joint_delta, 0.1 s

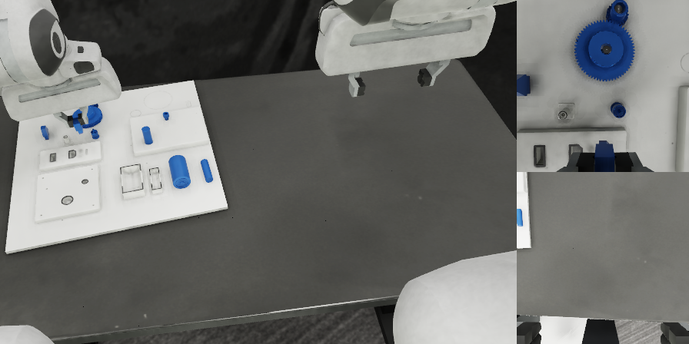R joints 0 -38 1 -158 0 120 45, 334 -242 320, 1 -2 -100, 2 -100 2, 78. L joints 6 35 -6 -110 -2 142 42, 616 239 78, -5 -8 -100, 9 -99 7, 11. Camera -122 5 700, 66 -11 -75, -17 -99 0

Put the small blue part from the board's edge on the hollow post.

L545467480445470513556496
